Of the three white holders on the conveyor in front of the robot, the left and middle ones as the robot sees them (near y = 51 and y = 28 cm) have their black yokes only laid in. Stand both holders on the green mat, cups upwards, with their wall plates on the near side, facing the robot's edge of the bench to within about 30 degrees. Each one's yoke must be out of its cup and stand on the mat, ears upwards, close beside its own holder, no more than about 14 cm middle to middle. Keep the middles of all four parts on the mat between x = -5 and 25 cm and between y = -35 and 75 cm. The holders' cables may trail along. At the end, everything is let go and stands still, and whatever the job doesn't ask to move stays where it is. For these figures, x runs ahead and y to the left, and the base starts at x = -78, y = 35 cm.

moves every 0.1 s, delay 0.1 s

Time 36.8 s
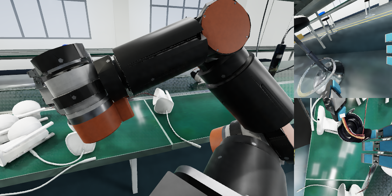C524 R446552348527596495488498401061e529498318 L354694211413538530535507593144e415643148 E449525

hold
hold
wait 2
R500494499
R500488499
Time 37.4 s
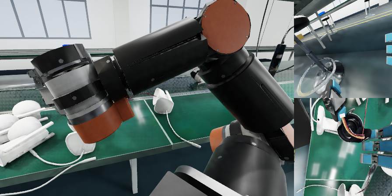C524 R446552348527596495488498401061e529498318 L354694211413538530535507593144e415643148 E449525

R500487500
R500487500e499499511
R500486500e498500512
R499493499
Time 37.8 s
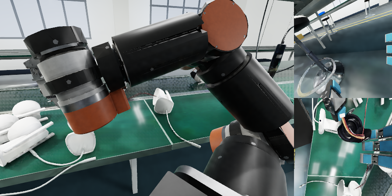C524 R446547348527596496488499401061e529497320 L354694211413538530535507593144e415643148 E449525

hold
hold
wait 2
R503500500e504498500
R509498500501498500500e513493498
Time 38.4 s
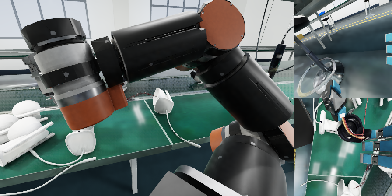C524 R446545348527596495488498401061e530497321 L354694211413538530535507593144e415643148 E449525

R518497500502496500500e525487495
R527498500502496500500e535484492
R536500501502497500500e542484490
R542504503e546485489
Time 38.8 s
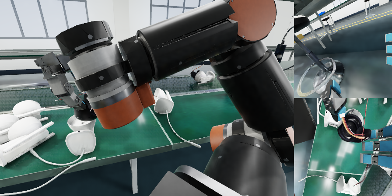C524 R455545347527596498493500400061e541492318 L354694211413538530535507593144e415643148 E449525

R544508503499499500500e546489488
R542511502498500499500e542492489
R535510502498501500500e533496491
R521506501e521498494
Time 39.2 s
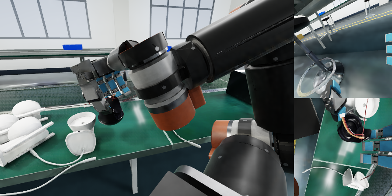C524 R472549348528596497494498400061e558488314 L354694211413538530536507593144e415643148 E449525

R508502501e508500498
hold
hold
hold
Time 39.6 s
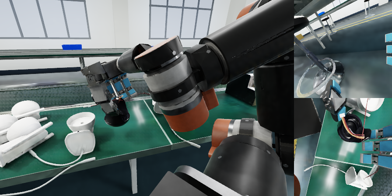C524 R476550348528596496494498400061e562487313 L354694211413538530535507593144e415643148 E449525

hold
R500506500
R499512499499499499500
R500514499
R500514500
R500511500
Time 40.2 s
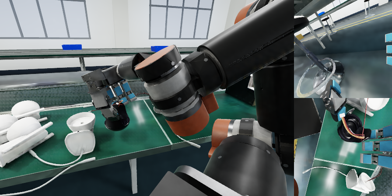C524 R476555348528596495495497400061e561488313 L354694211413538530535507593144e415643148 E449525

R500511500
R500513500
R500514501
R501514501
